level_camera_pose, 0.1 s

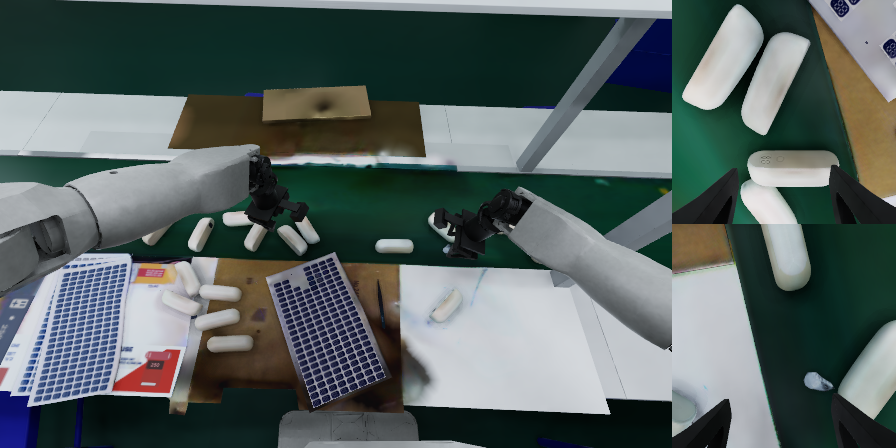R 311 777 392, -30 95 8, 24 -1 97, 61. L -153 749 447, 8 100 -1, -39 2 -92, 55. Base. Head 0 60. Camera 874, 1 86 50, 100 -1 0
R578694348470595508524499597061 L462687362508600499461502408055 B500500500 E500500

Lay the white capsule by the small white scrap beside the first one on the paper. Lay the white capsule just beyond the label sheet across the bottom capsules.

R578694352471595513537499593062 L465689362509600495450500414054
